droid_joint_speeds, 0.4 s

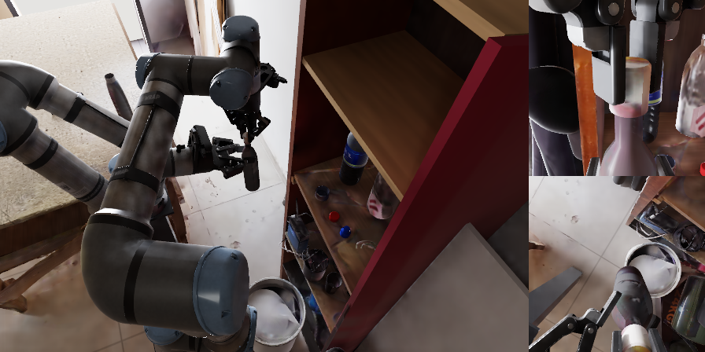R joints -29 -83 -88 -98 90 28, 332 68 479, 0 1 -100, 54 -84 0, 22. L joints -113 -66 -159 29 110 -6, 332 66 405, 97 -4 -26, -4 -100 0, 43. Camera 113 -574 1194, 23 56 -80, 92 -39 0

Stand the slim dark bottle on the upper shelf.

[0.00, 0.00, 0.00, 0.00, 0.00, 0.01, 0.29, 0.00, 0.00, 0.00, 0.00, 0.00, 0.00, 0.96]
